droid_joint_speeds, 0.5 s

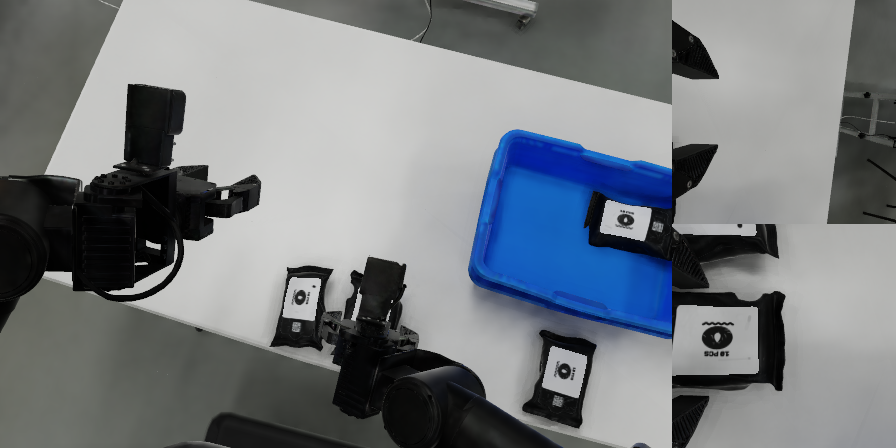R joints -26 -19 79 -79 -86 10 -58, 313 -12 17, 37 0 -93, 3 -100 0, 90. L joints 5 29 0 -128 87 65 56, 401 201 263, 57 -13 -81, -1 -99 15, 59. Camera 152 -1 1013, 29 8 -95, 25 -97 0

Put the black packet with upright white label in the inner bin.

[0.00, -0.01, 0.00, 0.00, -0.01, 0.00, 0.02, 0.60, 0.00, 0.00, 0.00, 0.00, 0.00, 0.00, 0.00, 0.42]
